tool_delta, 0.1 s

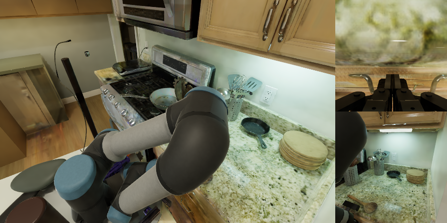R 76 749 408, 41 87 29, 59 0 -81, 1. Camera 664, 0 59 80, 100 0 0

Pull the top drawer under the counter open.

R482498489500486500499
